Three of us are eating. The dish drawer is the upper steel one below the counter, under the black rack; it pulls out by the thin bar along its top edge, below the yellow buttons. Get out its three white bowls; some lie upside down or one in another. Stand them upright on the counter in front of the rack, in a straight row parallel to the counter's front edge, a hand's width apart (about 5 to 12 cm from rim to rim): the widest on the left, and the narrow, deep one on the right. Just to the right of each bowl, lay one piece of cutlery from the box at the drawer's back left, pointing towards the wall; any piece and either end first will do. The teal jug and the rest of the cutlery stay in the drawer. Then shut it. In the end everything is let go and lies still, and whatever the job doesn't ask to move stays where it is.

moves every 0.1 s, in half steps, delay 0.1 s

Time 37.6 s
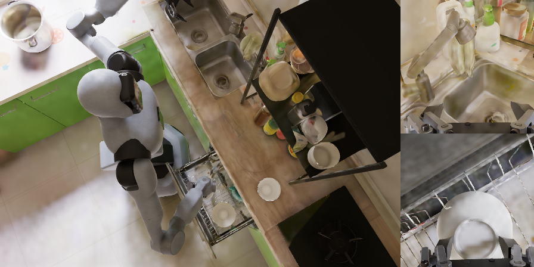C577 R501942270500600501505499600062e458815210 L489812477575558467460500408090e366788442

R504496501
R504496501
R504496501
R503498503
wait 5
R500482500 L505502476504504495500
R500464500 L509506453507508490500
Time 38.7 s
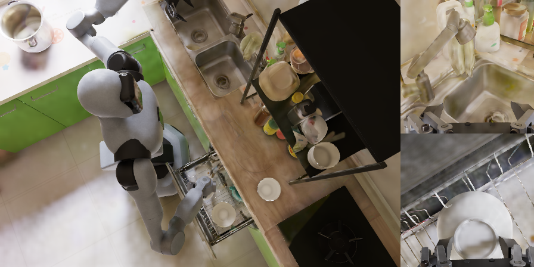C577 R501941271500600501506499600062e458813209 L490813476575557467459502409090e365788441

R502442499 L509506446505508489493
R501430502 L509504455505506491493e480492482
R501426504 L509502461504506493495e481484486
R501448504 L502508471502506499500
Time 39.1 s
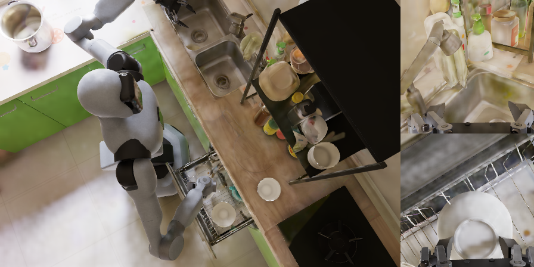C577 R501928270500600501506499600062e457807205 L492813467577553466455508411083e362790437

R497450512509498496490 L504506472504504495495
R489440516518498497490 L505506466504504493495
R486432515518498495490 L507506458505506491500
R489458511511500497490 L505502474504506495500e492496492
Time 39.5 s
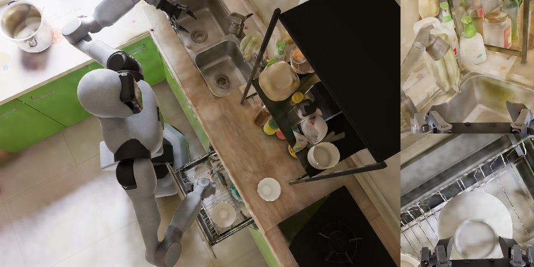C577 R500917273502600509505491599062e455799200 L492814461578551465453512413079e360790435

R484460518518500497490 L504502470504506495500e490494491
R480448528526498495490 L509506459505506491500
R481454515520498495490 L507506458504506493500
R481452522522498496490 L507504460504506493493
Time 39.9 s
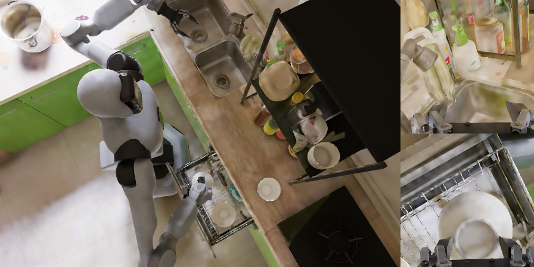C577 R497906277506596526504474596062e451785195 L494815454579548463450518415079e358792432

R478444527529498494490 L509502455505508491493
R483454518522500494490 L507506460504506493495
R478454519521498498490 L509504461505506491495
R478444527526498495490 L509504455505506489500
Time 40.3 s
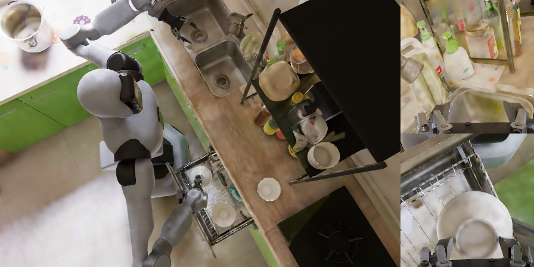C577 R494894283509589544501455589062e447772192 L496816446581545461447524419071e357794429

R481456517520500495490 L507504460504506493500
R476456518522498496490 L507502458504506493500
R478444527528498495490 L510502455507508490500
R481458517521498498490 L507504460505506491500
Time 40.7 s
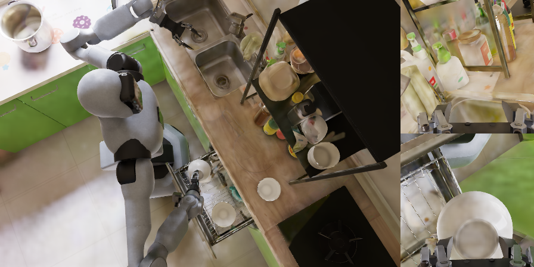C577 R492882288513578561498439579062e446760191 L497817437581541459445531422068e356796426

R484458518522498496490 L507504460503506490492
R489446526529500494490 L509504453505508491492
R491460518521500498490 L509502461504506493495
R495460517521498498490 L507502458505506491495
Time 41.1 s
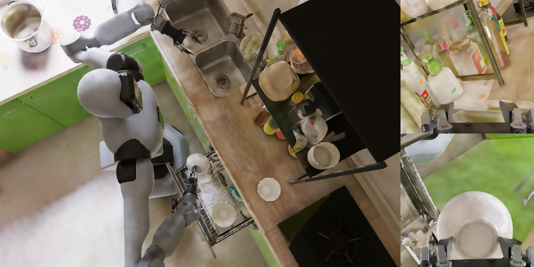C577 R490873293515567573495427568062e445754192 L498818431582538457444536425061e355799423

R502446523529498494490 L509504455505506489500
R502460515520500495490 L507502460504506493500
R506460516519500497490 L507502460504506493500
R513446527528500495490 L510502455505508489500
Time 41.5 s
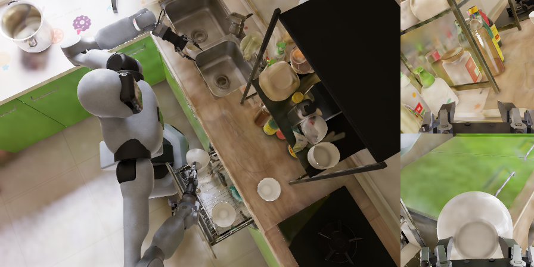C577 R490862298516552584491416554062e445752192 L500819423582535455443542429057e355801421

R515456521524500494490 L507502458503506490500
R519458520522500494490 L507502460504506493493
R524448525527500493490 L508502457505508491493
R525454523524500494490 L509500461503506490495
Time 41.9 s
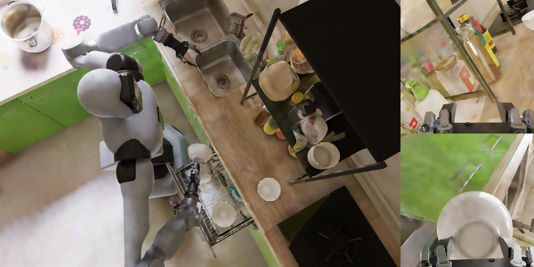C577 R494850303518532593487407535062e445755192 L502820413582531451442549435051e355803418

R528454525524498494490 L509502461504506493495
R532448528526498495490 L508502457505506491500
R531452523524500494490 L507500458505506491500
R531452523524500494490 L507502458503506490500
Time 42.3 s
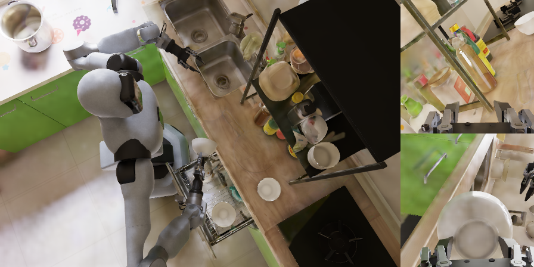C577 R500840308518514597483403517062e446762191 L503821406581529449443554439047e355805417

R534446526527500493490 L509502455505508491500
R531450523525500492490 L507502460504506493500
R529452523524498494490 L509498459503506490492
R530450525526498495490 L509500459503506490492
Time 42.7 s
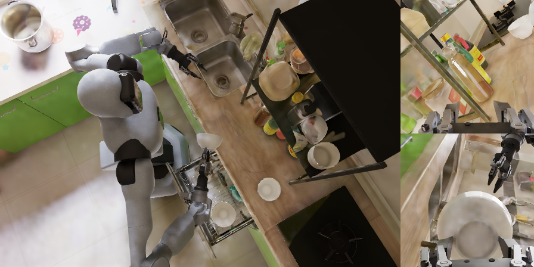C577 R505830312517498598479402501062e447770192 L505822399581526447443559443045e356808415

R531452523524500494490 L506500462505506491495
R517472513513500497490 L505498476502504494500
R514478510511500497490 L503498480501502496500
R515474513513500497490 L503500480501502496500
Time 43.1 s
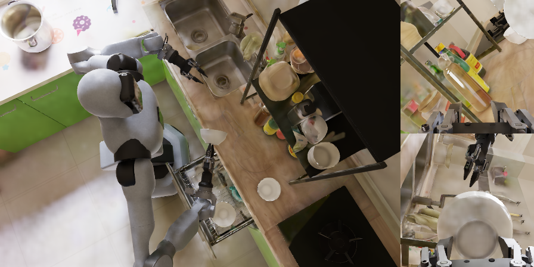C577 R510822316516483597476404487062e449779193 L506823392580524445444563447039e357810414

R515476513513500497490 L504498478501504496500
R512480508509500496490 L504498485501504496500
R510484507507500498490 L504498487
R509486507507500498490 L503500490501502496500
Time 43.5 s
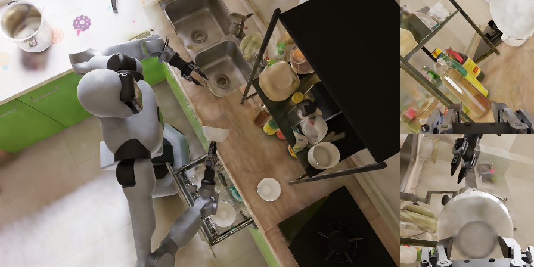C577 R512818318516476596475405480062e450783194 L506823389579522443444565448039e358811413

R507488506507500498490 L502498492
R505490504 L504498495
R505490504504500499490 L502500494501500498500
R505490504506500500490 L502498492
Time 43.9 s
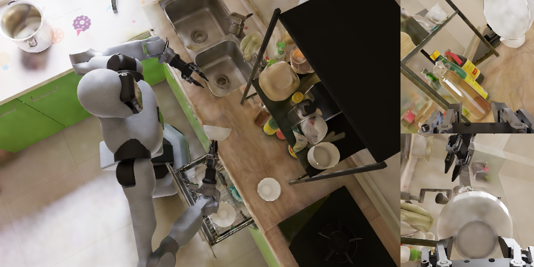C577 R513816319515473595474406477062e451785195 L507823388579522443445566449039e358812413

R505490505506500500490 L502498492
R503494503 L502498494
R502496501
hold
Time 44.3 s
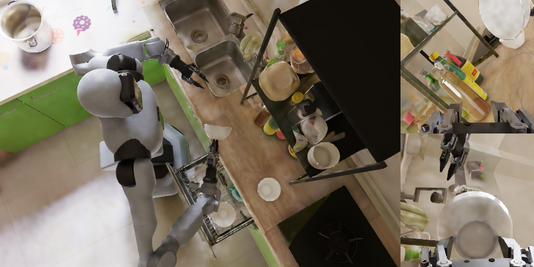C577 R514815319515470594474407475062e451787195 L507823387579521442445566449039e358812413

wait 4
L507498498503502497500e507504506
L522498489504502493500e517510521
L542498474508506486500e534516541
L556500457512510480500e552520560
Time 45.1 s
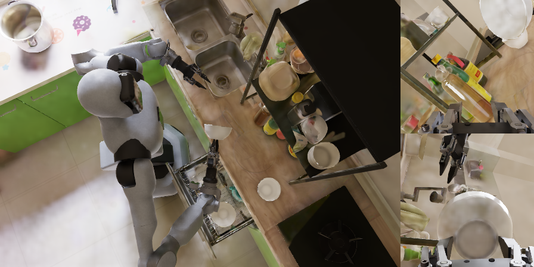C577 R514815319515470594473407475062e451787195 L512822384580519442449572452039e363814417

L562496443515514475500e567520573
L560494425518518472500e579514582
L553492413520520466500e590506587
L537496404523526463500e596494589
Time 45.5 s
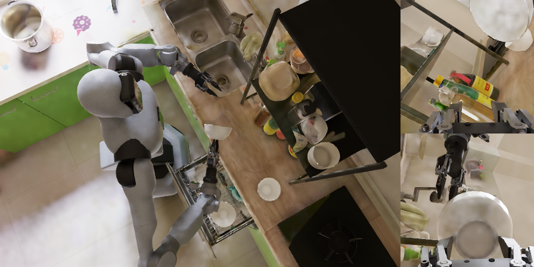C577 R514815319515470594473407475062e451787195 L525820371576509436463587468039e378816432

L515504402524530465500e596482587
L496512410526530466500e593468582
L478522417526532468500e585458574
L463530433523534471500e576452563
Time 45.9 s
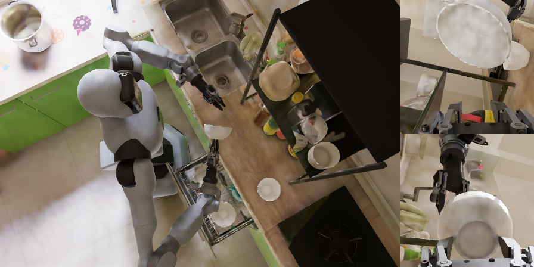C577 R514815319515470594473407475062e451787195 L525820351563503422485598491039e395811448

L455536452521530477500e562450553
L457540469517526482500e547454540
L463532483513520489500e534464528
L478524496509510496500e518476517
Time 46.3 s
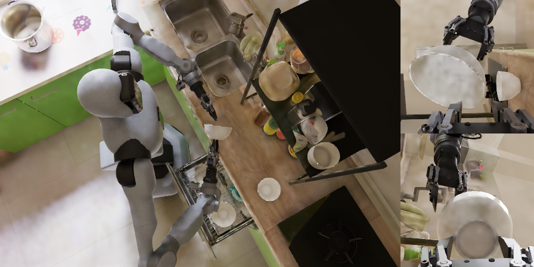C577 R514815319515470594473407475062e451787195 L516826344547505412500600505039e406804457

L492512500e508488508
L499506502
L501504504
L501504504
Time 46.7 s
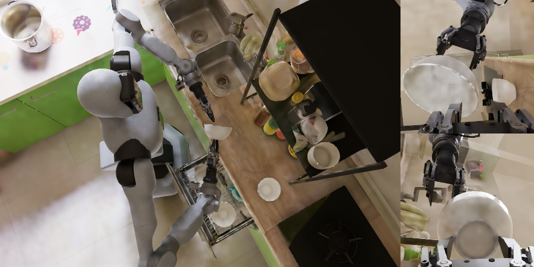C577 R514815319515470594473407475062e451787195 L515827343546506411500600506039e408802458

L501504502
L501504502
L501504502
L501504502
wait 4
L509500482
L517502469
L518496466
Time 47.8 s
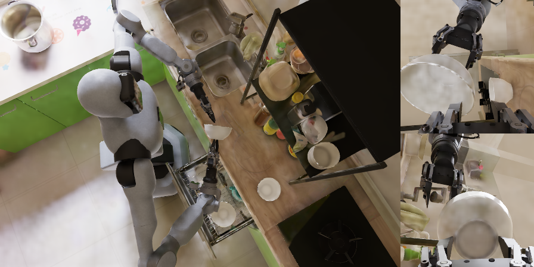C577 R514815319515470594473407475062e451787195 L517828341546507411500600507039e409804458

L510498480
L509496484e519506499
L509500484e521506500
L507500483
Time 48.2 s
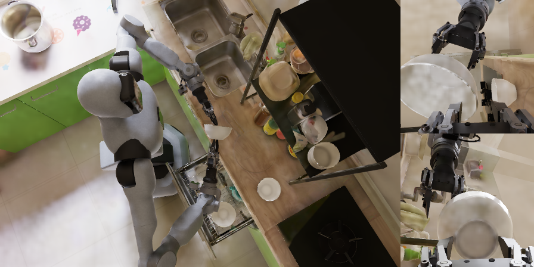C577 R514815319515470594473407475062e451787195 L519828337546506411500600507039e412809455

L508500486
L508498488
L507498490
L507498490
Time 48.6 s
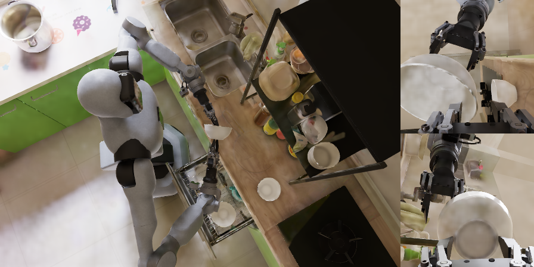C577 R514815319515470594473407475062e451787195 L520828334545506411500600507039e414811454

L508498488e515504500
L505498491e514500502
L499498496498502499460
L501498498498500499460
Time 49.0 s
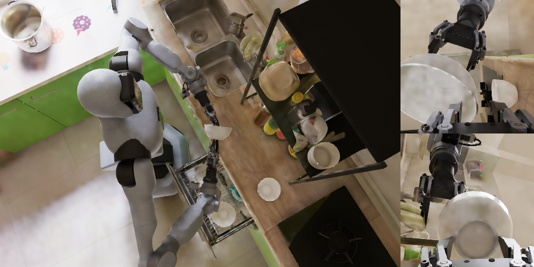C577 R514815319515470594473407475062e451787195 L521828333545506411500600507026e415811454

L502500501500500500474
L501498498500500500494
hold
hold
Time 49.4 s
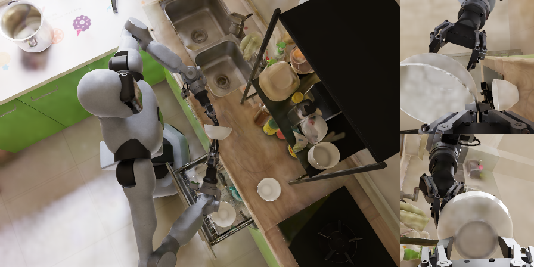C577 R514815319516470594474407475061e451787195 L521828333546506411500600507003e416811454

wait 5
R500500500500500500515
R500500500500500500515
R499500502500500500511
L498496499
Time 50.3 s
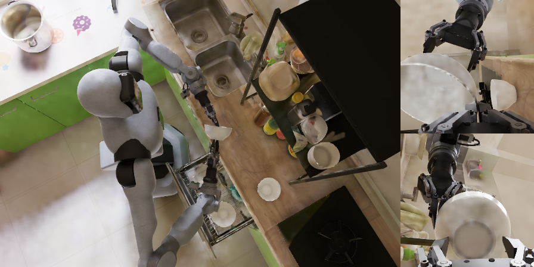C577 R514815319515469594473407474075e451787195 L521829333546507411500600507003e416812454

L500496500
L500496500
hold
R495476459
R487450420
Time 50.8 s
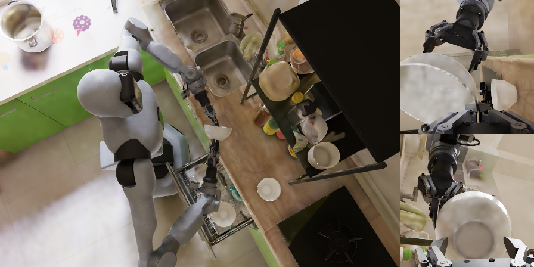C577 R514814318515469594473407474075e451784195 L521828333545506411500600507003e416812454

R486440403498500499460
R482442408498500501460
R490468447499500502466
R497494487499500502485
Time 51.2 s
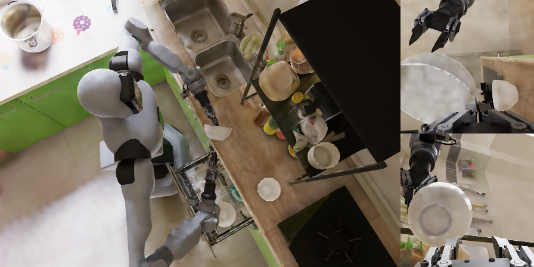C577 R511802300515470594473407474040e446765191 L521828333545506411500600507003e416812454

R498502499499500502495
hold
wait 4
L503504497e502502499
L510516488506502500497e514510494
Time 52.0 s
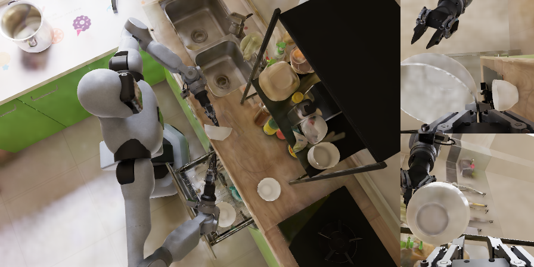C577 R511802300515470594473407475030e446763191 L521828333546506411500600507003e417812454

L518530474515504500497e532520488
L527538462521506500497e552526484
L534544451525508499497e570528480
L540550445532508498497e586526474
